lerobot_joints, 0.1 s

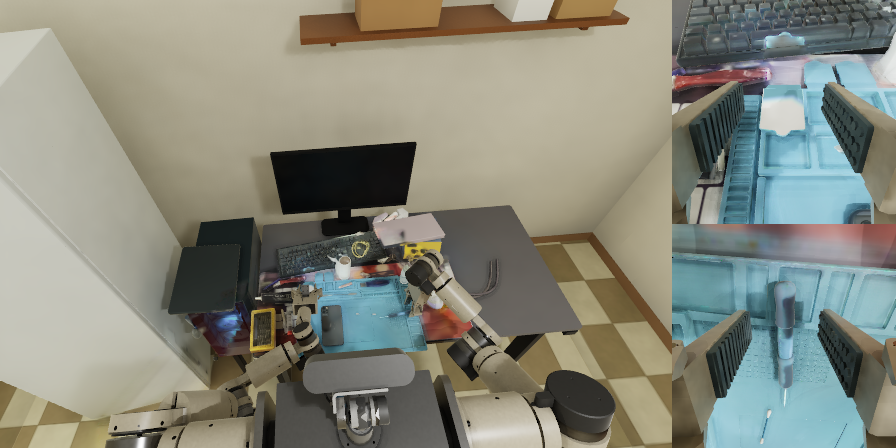R joints 154 -101 51 52 37 -106 -55, 465 -256 41, 0 10 -99, -100 -10 -1, 43. L joints -106 -112 151 -68 46 71 -70, 578 116 66, 81 -2 -58, -3 -100 0, 49. Camera -122 31 1206, 66 -3 -75, -8 -100 -3
{"right_j1.pos": 153.9, "right_j2.pos": -100.5, "right_j3.pos": 51.4, "right_j4.pos": 52.4, "right_j5.pos": 36.8, "right_j6.pos": -106.0, "right_j7.pos": -54.6, "right_grip.pos": 57, "left_j1.pos": -105.6, "left_j2.pos": -112.2, "left_j3.pos": 151.5, "left_j4.pos": -67.8, "left_j5.pos": 46.4, "left_j6.pos": 70.8, "left_j7.pos": -69.6, "left_grip.pos": 65}

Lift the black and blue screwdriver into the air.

{"right_j1.pos": 153.3, "right_j2.pos": -100.6, "right_j3.pos": 51.0, "right_j4.pos": 51.6, "right_j5.pos": 36.5, "right_j6.pos": -104.7, "right_j7.pos": -54.9, "right_grip.pos": 57, "left_j1.pos": -105.6, "left_j2.pos": -112.2, "left_j3.pos": 151.5, "left_j4.pos": -67.8, "left_j5.pos": 46.4, "left_j6.pos": 70.8, "left_j7.pos": -69.6, "left_grip.pos": 66}
